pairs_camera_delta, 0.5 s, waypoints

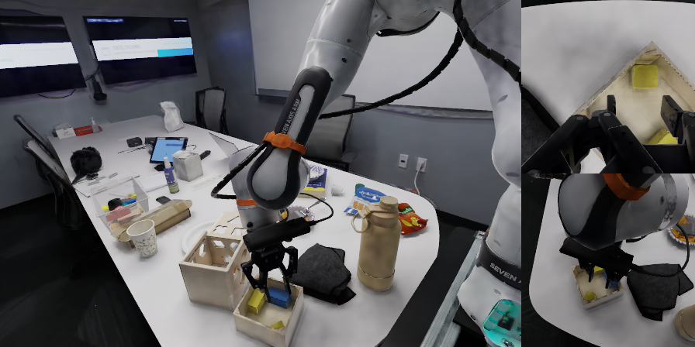R 41 282 594, 24 97 4, -93 24 -27, 47. Camera 603, -10 -90 -42

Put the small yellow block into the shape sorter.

position x=-11 y=+5 z=-5 rotation rx=-1.1 ry=-0.2 rz=+0.6 grip=-1
